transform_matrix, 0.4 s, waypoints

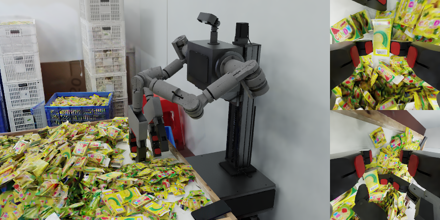R 372 157 58, 2 62 -78, -5 78 62, 106. L 492 128 28, -2 -18 -98, 1 98 -18, 28. Camera 903 1675 883, -32 -88 -34, -94 34 0
right matrix: -0.999 -0.047 0.018 0.372 -0.026 0.781 0.623 0.157 -0.043 0.622 -0.782 0.058; gripper: 0.106
left matrix: -1.000 0.006 -0.024 0.492 0.010 0.984 -0.176 0.128 0.022 -0.176 -0.984 0.028; gripper: 0.028

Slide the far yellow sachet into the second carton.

right matrix: -0.999 -0.048 0.018 0.372 -0.026 0.781 0.624 0.157 -0.044 0.622 -0.782 0.058
left matrix: -1.000 0.007 -0.005 0.502 0.007 0.985 -0.174 0.127 0.003 -0.174 -0.985 0.030; gripper: 0.019
